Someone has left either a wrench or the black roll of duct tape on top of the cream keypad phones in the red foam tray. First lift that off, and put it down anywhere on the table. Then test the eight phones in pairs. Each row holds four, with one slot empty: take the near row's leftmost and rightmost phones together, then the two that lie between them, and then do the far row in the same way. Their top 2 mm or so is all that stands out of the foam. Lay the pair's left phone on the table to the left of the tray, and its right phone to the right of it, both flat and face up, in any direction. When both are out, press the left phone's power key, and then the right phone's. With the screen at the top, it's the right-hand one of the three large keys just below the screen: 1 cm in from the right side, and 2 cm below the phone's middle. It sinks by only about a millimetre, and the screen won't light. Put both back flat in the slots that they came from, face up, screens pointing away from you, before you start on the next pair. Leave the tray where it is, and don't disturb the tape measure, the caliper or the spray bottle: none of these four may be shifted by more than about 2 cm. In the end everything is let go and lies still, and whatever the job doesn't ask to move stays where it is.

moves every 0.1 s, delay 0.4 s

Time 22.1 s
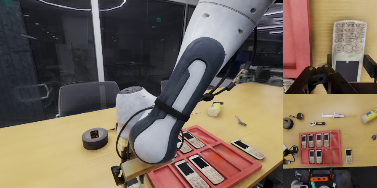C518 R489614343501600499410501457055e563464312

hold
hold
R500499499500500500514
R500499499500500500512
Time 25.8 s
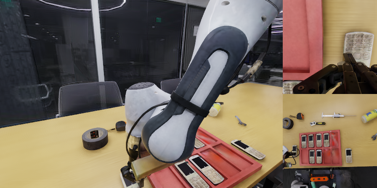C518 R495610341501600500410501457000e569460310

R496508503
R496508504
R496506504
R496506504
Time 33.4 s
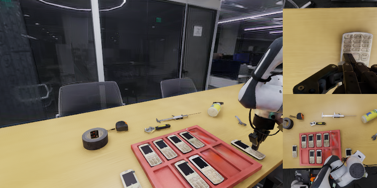C518 R631612388499600500410499457000e608455323

R506509506
R505509506
R505509505
R505509504
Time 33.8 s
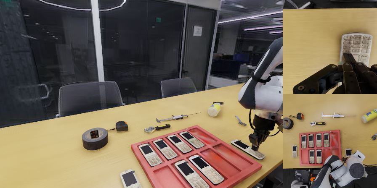C518 R631612388498600500410498457000e608456323

R504509503
R504509503
R504509503
R504509503
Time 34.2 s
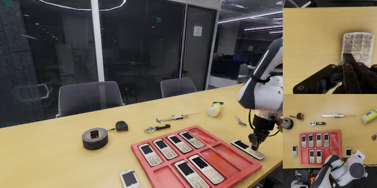C518 R631613388499600500410499457000e608456324

R504509503
R504509503
R504509503
R504509503
R504509503
R504501503
R504494503
R503491503
R501489503
R493490503499500499540
R486492503499500500540
R481495504499501500540
R478497504499501500540
R482501503499501500540
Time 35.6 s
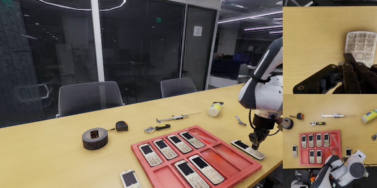C518 R632612389500600500410500456001e608456324

R487506502499501500540
R493509501499502500540
R497511501499503500535
R500509502500502499527
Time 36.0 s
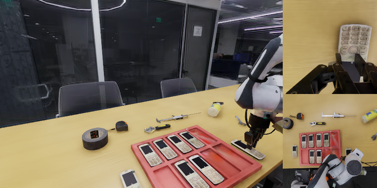C518 R627612391500600501410500455031e607456324

R502506504500501499519
R502503504501501499511
R502501504
R501500504
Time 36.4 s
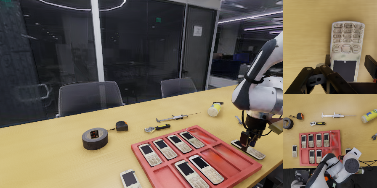C518 R624614390499600499410499456064e606456325

R501500504
R501500503
R501500502
hold
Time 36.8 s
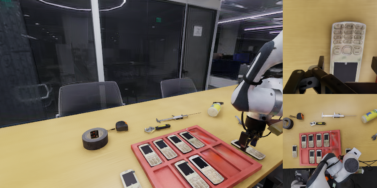C518 R625615390500600499410500456079e606457326

hold
hold
hold
R499500500500500500463
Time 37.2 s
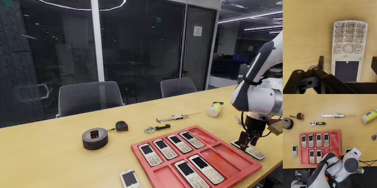C518 R625615391500600500410500456079e605457326

R499500500500500500463
R499500500500501500465
R500500500500501500474
R500493500500500500483
R500487500499500500487
R497473499499500500487
